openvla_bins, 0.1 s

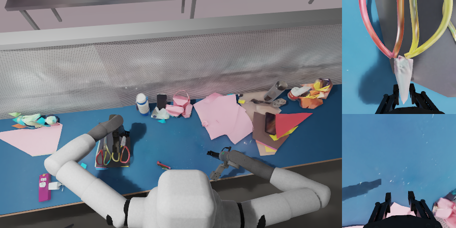R 251 254 1170, -27 12 95, -88 -43 -20, 32. L -304 144 1219, -2 39 92, -100 -4 0, 20. Camera 1256, 1 -40 -92

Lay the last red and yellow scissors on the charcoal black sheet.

128 128 128 128 128 128 113 128 128 128 128 128 128 0
